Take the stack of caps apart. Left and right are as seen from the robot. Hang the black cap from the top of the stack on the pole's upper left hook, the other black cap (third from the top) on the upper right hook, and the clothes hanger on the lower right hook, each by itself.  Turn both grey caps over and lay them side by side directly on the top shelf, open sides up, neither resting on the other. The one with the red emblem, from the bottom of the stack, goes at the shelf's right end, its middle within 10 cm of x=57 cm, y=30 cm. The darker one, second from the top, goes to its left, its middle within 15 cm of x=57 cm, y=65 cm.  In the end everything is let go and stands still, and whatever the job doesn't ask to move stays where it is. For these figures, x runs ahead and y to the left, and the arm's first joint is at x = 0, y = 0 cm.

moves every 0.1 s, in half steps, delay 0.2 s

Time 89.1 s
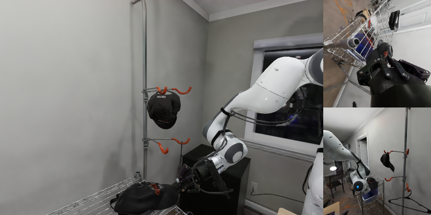C510 R519616405414549484449414508021e619490363

R539498542514504503500
R531498537514504503500
R530496535514502503500
R526496533514502503500
R524494530513502501500
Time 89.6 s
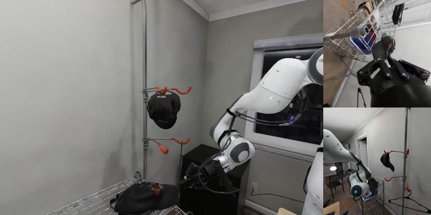C510 R528619414414550492449414504021e621489363

R519494526511502502500
R518494524511502502500
R518494524511502502500
R518494524508502502500
R515494524508502502500
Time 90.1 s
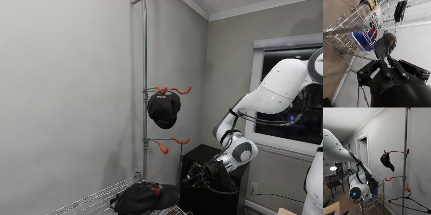C510 R532619417414551495449414501021e622489364

R510492520508502502500
R507492515507500503500
R503492512507500503500
R503492512506500501500
R502492511
